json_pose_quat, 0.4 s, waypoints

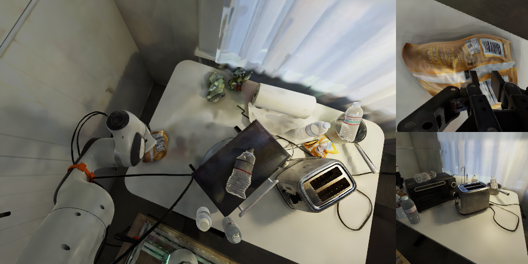R 436 401 60, -2 -2 -100, 90 44 -2, 22. Camera 415 122 898, 19 10 -98, 43 -90 -1
{"arm": {"position": [0.436, 0.401, 0.060], "rotation": [0.002, -0.530, -0.848, 0.011], "gripper": 0.022}}

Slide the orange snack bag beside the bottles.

{"arm": {"position": [0.444, 0.407, 0.040], "rotation": [-0.003, -0.530, -0.848, 0.005]}}
